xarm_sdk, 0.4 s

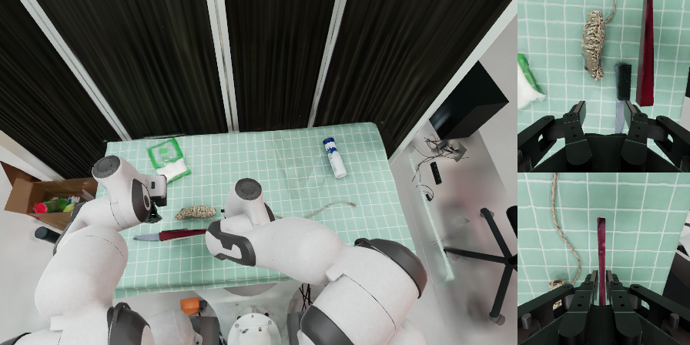R 343 50 110, -3 20 -98, -100 -7 2, 11. L 396 291 171, 0 -9 -100, -100 -9 1, 49. Camera 51 -33 1179, 42 -2 -91, -4 -100 0
right.set_servo_cartesian([343.0, 49.6, 109.9, 178.9, 11.9, -86.3])
right.set_gripper_position(107)
left.set_servo_cartesian([396.0, 290.7, 171.3, 179.3, -5.0, -85.0])
left.set_gripper_position(493)

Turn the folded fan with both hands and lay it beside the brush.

right.set_servo_cartesian([287.3, 89.6, 97.7, 180.1, 11.7, -86.4])
right.set_gripper_position(2)
left.set_servo_cartesian([405.6, 361.8, 199.3, 179.6, -5.5, -86.5])
left.set_gripper_position(491)
